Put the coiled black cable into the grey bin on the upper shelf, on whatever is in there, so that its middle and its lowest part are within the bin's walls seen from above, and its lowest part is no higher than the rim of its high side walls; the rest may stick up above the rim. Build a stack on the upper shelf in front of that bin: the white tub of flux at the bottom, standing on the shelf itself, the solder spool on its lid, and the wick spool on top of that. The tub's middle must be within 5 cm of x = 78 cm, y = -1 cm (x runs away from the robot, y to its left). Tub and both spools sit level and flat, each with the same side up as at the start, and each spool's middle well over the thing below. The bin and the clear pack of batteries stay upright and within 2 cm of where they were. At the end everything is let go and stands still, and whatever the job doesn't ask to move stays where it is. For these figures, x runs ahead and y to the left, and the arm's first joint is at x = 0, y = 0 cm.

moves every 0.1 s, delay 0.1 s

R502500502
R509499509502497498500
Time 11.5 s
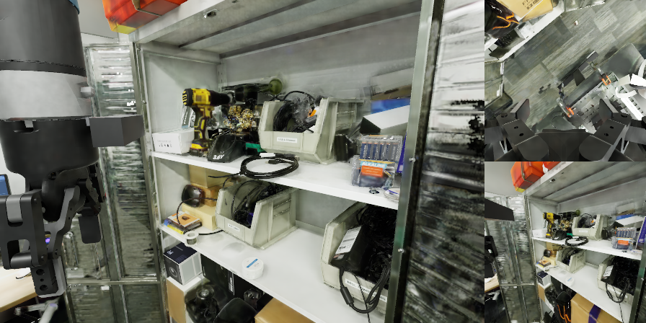C512 R452542309498600500520501402085

R518497518504494495500
R527496529506491493500
R535495539507489491500
R541494548509487489500
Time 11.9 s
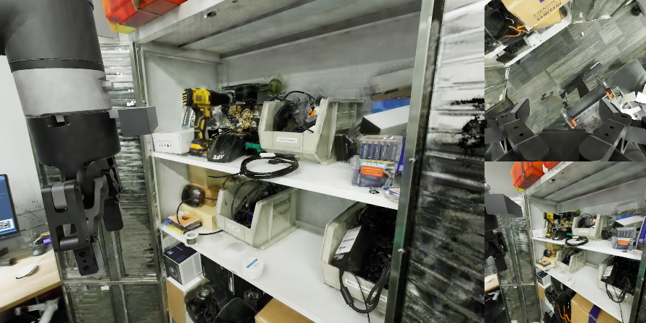C512 R459540317505600506527504404085

R544492555510484487500
R545491562511483486500
R545490567511481485500
R543490571512480483500
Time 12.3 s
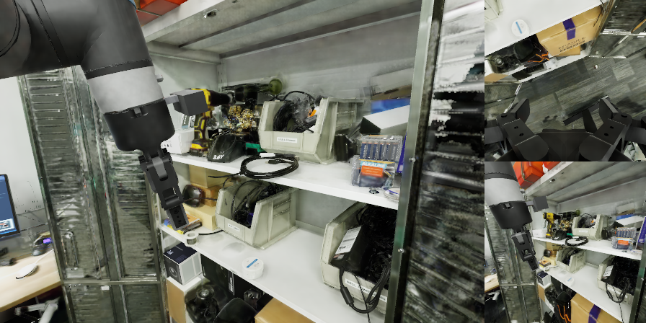C512 R476537337519596521547510412085

R539489573512480482500
R535490575511480482500
R529490574511480482500
R524492571510481482500
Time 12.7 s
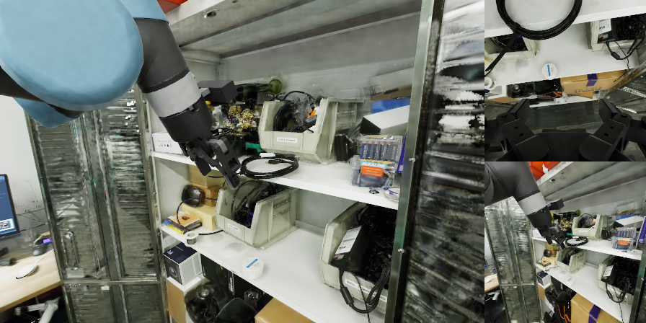C512 R490533364532585541569508428085

R517493566510482482500
R513494560509484483500
R507495553508485484500
R504497546507488486500
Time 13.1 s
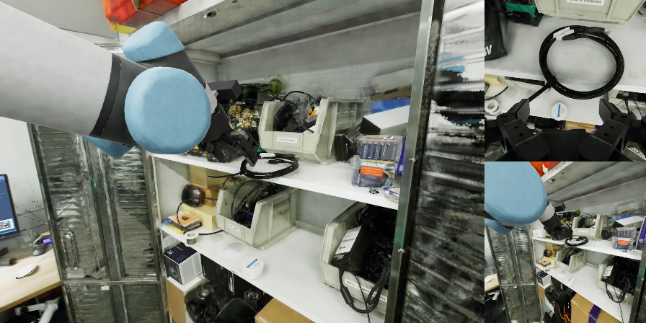C512 R497529387539571559584499446085

R501498537505490489500
R500500527504492492500
R499501516502495495500
R499502508501498498500
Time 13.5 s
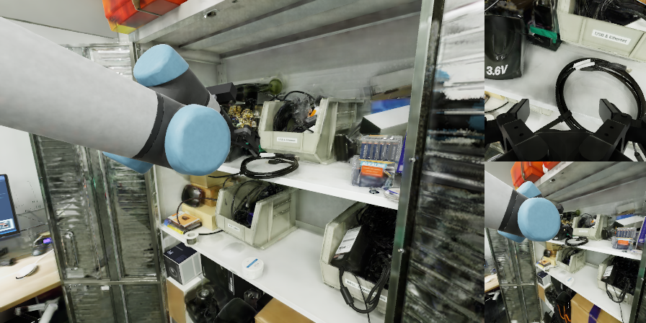C512 R498528400541561568589490456085

R499502503
R499502501
R499503501
R499503500
R499502500
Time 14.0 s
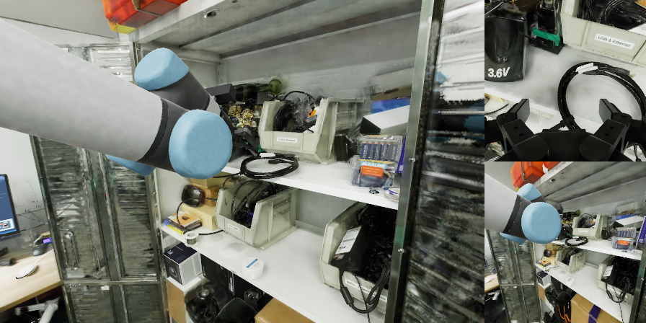C512 R498528401541560569589490456085

hold
hold
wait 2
R502504504500500500462
R504507509500500500462
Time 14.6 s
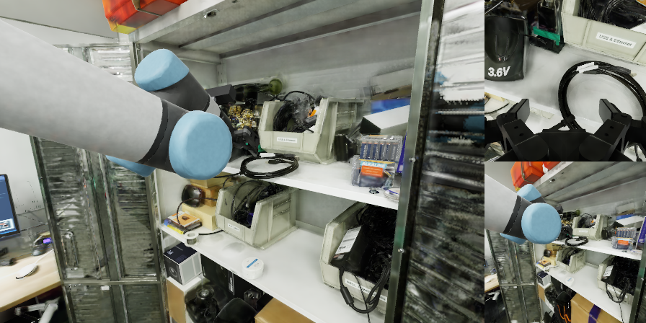C512 R498528401541560569589490456084

R505510512500500500463
R506510512500500500479
R506510512500500500494
R506509513
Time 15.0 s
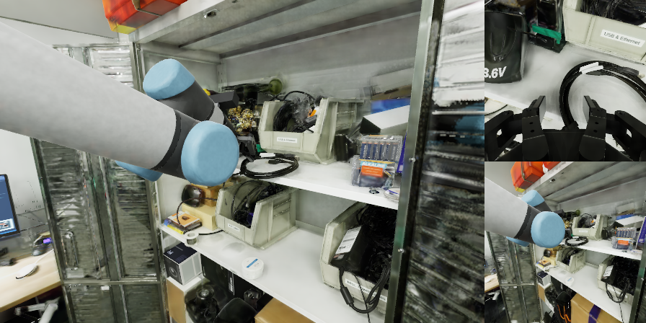C512 R499532405540560569590490457047

R504505508
R503503505
R503502504
R503503504
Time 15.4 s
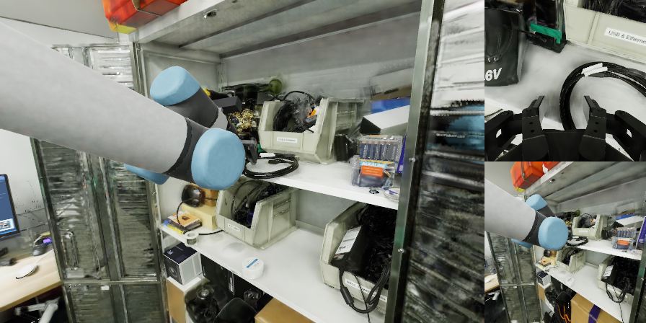C512 R500534408540560569590490457047

R503502504
R502501502500500500460
R501500501500500500460
R501500500500500500460
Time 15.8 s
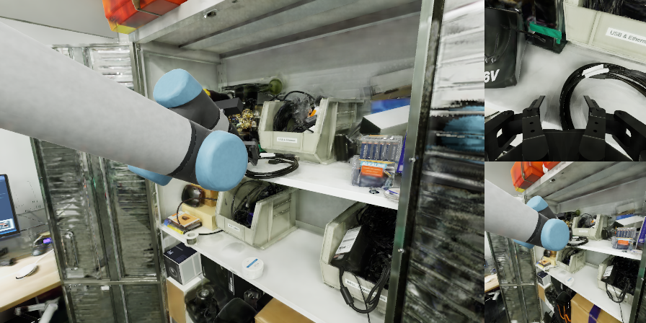C512 R501535409540560569590490457038

R501501500500500500470
R501501500500500500484
R501501500500500500484
R501501500500501500485
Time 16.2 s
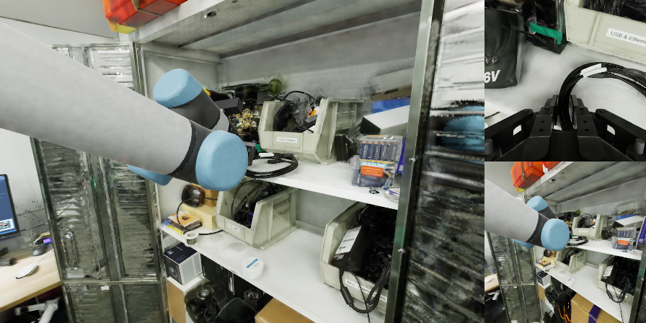C512 R501535409540560569590490457016

hold
hold
hold
hold
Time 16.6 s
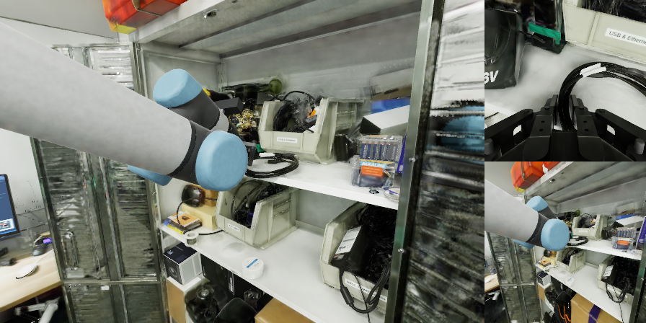C512 R501535409541560569589490456016

R497491497
R495481495502501501490
R498468497507504505490
R503461502512507508490
R506455506515509510490
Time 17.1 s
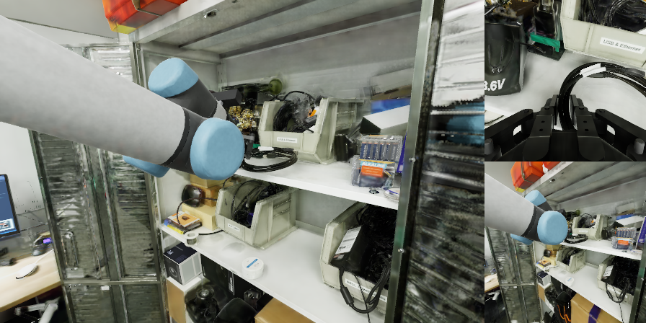C512 R500528408540558570588495453016

R507453507516509510490
R509452508516510510490
R510451509517510510490
R512452512516510510490
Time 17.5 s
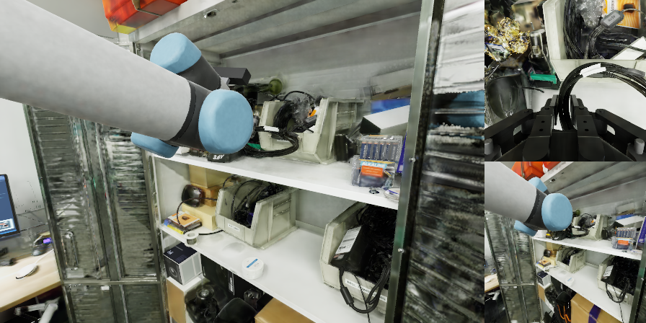C512 R503513411542550576581516444015

R514453514516509510490
R516455516516509510490
R516456517516509510490
R516458517516509510490
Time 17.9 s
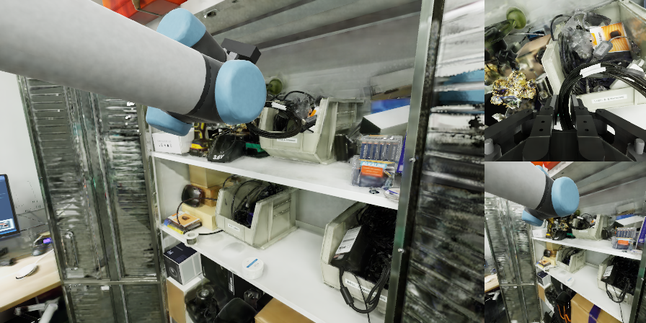C512 R509497416545540579571538440015

R516460516515509509490
R512469513512507507490
R508476510508505505490
R503487505504502503490
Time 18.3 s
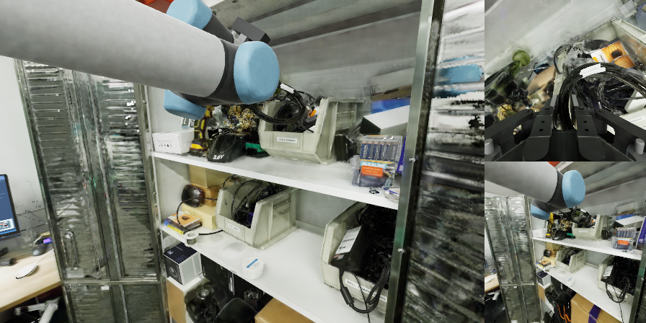C512 R514485421550532580559555441015

R501493502
R499498500
R499498500
R499498500
R499498500
R499498500
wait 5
R503499504
R513500513
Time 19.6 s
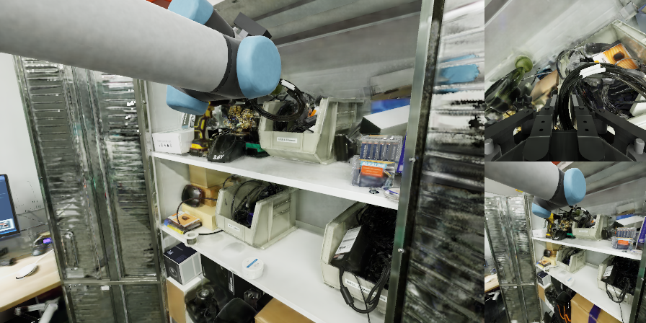C512 R515482422550531581558557442015

R527502527
R538507537
R543512543
R543518542
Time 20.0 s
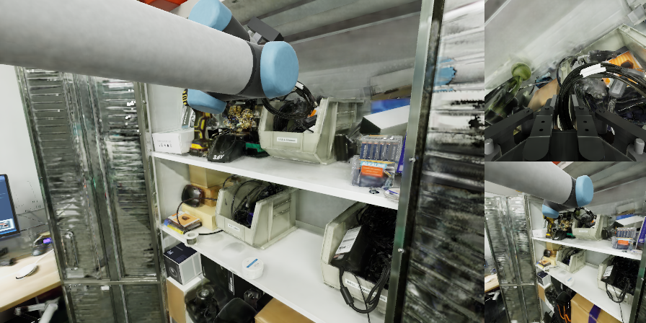C512 R524482432550530581558557442015

R539520538
R531520530
R520516520
R510511509
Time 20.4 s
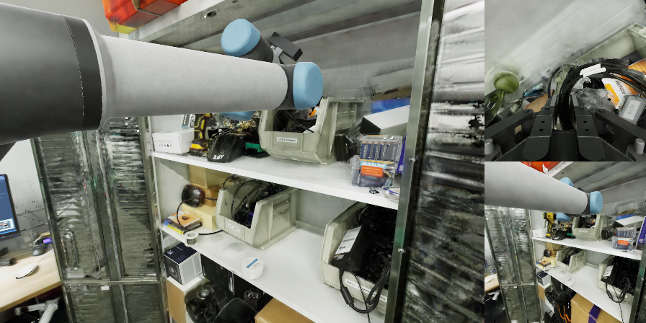C512 R537487444550530581558557442015

R504508503
R502507501
R502507501
R502507501
R502507501
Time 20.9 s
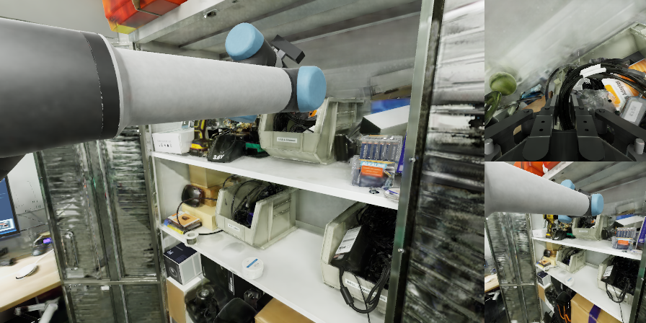C512 R538488446550530581558557442015

R502506500
R501504500
R501504500
R501503500
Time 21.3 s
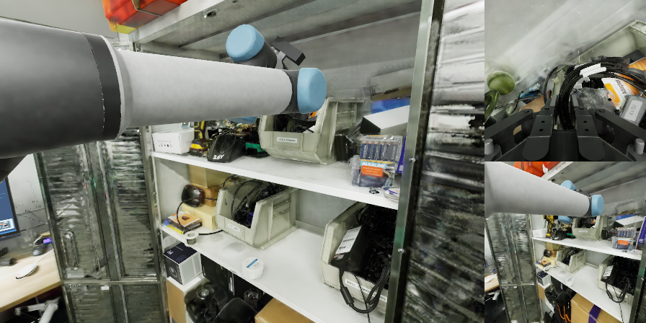C512 R538489446550531581558557442015

R501502500
R501502500500500500540
R501502500500500500540
R501501500500500500540
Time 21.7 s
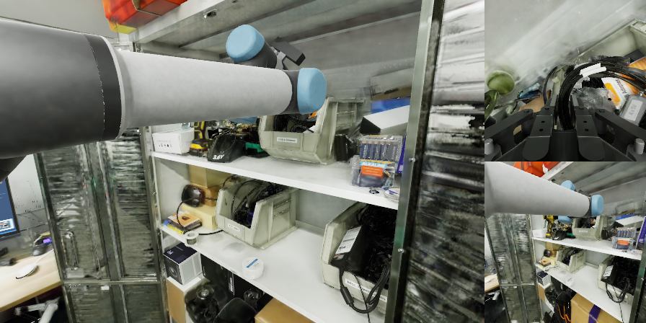C512 R539489446550531581558557442021

R500499500500500500540
R500498500500500500540
R500498500500500499534
R500498500500500499522
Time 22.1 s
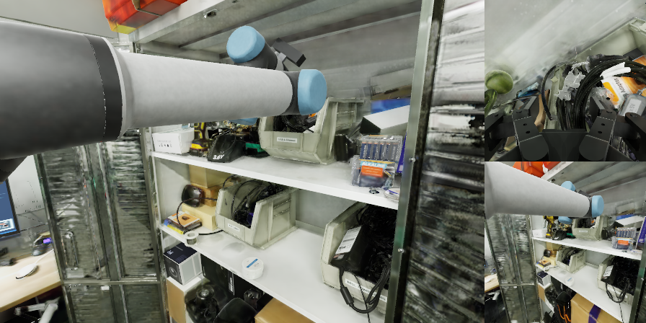C512 R539490446550531581558557442069

R500498500500500500510
hold
hold
hold
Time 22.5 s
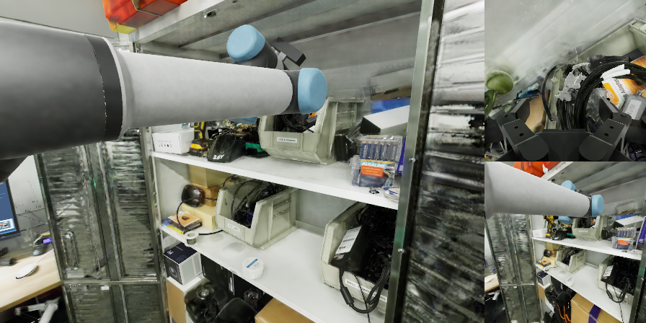C512 R539489446550531581558557442085

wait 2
R499500498
R495499493498500498500
R490499485496499497500
R483497476493499495500
R477497468492498495500
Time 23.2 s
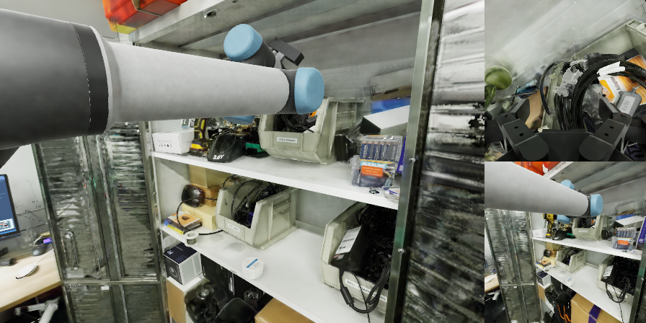C512 R537490443550533580559554440085

R471498461490498493500
R465501454489497493500
R460505448488496492500
R455509442487496492500
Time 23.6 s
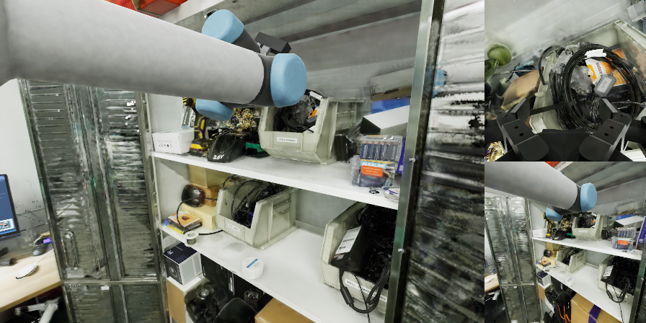C512 R526492429551540577565541436085

R451514439486495492500
R448520436486495492500
R446525435487495492500
R446529436487495493500
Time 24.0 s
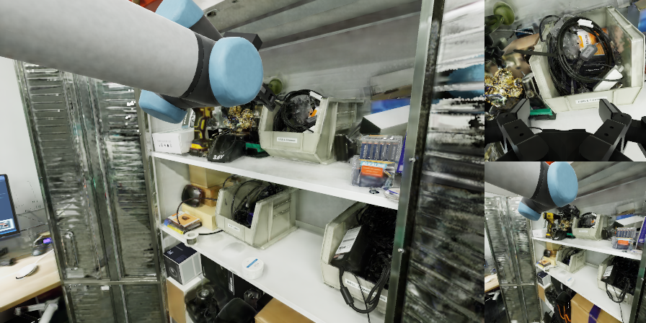C512 R509499407550548572572523435085

R448531439488495493500
R452531444489495494500
R457530451490495495500
R464526459492496496500
